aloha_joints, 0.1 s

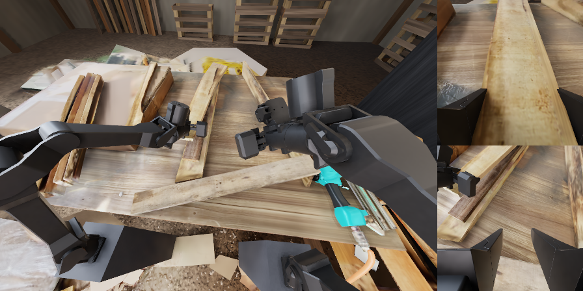R joints 20 69 66 -43 -4 -4, 316 -181 229, 63 31 -72, 44 -90 0, 35. L joints -33 113 71 6 -22 -16, 477 77 95, 83 -9 -55, -10 -99 1, 69. Camera 49 -88 536, 58 5 -81, 9 -100 0
[-0.580, 1.974, 1.235, 0.096, -0.392, -0.283, 0.80, 0.346, 1.209, 1.151, -0.743, -0.075, -0.076, 0.41]

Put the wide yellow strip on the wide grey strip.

[-0.580, 2.041, 1.234, 0.170, -0.392, -0.275, 0.34, 0.346, 1.209, 1.151, -0.743, -0.075, -0.076, 0.41]
